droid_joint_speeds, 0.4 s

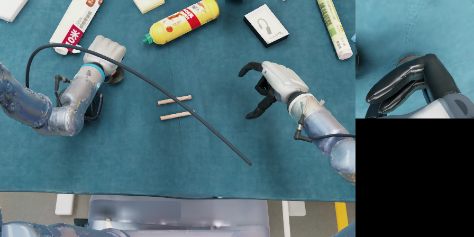R joints 33 -77 16 -109 -42 50 -17, 380 -137 122, -12 81 -57, 99 14 0, 96, tips -29 75 128, -37 159 129, -35 80 77, -48 80 63, -63 76 56. L joints -66 -99 10 -68 26 56 37, 483 204 23, -3 -7 -100, 93 -37 0, 21, tips 11 100 102, 33 121 130, 34 76 83, 44 79 65, 61 78 58. Camera -4 1 854, 40 2 -92, 6 -100 0

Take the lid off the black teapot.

[0.00, 0.00, 0.00, 0.00, 0.00, 0.00, 0.00, 0.02, 0.000, 0.000, 0.000, 0.000, 0.000, 0.000, 0.000, 0.000, 0.000, 0.000, 0.000, 0.000, 0.000, 0.000, 0.000, -0.02, 0.07, -0.01, -0.09, -0.02, 0.02, 0.01, 0.59, 0.005, -0.007, 0.015, 0.001, 0.015, 0.004, 0.000, 0.000, 0.000, 0.000, 0.000, 0.000, 0.000, 0.000, 0.000]
